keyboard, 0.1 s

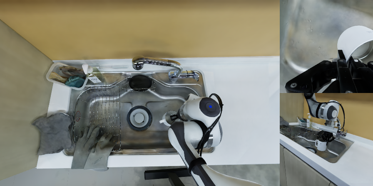R 228 750 71, -1 100 0, -95 -1 -31, 6. Camera 736, 0 96 28, 100 0 0

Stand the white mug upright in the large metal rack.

> x6
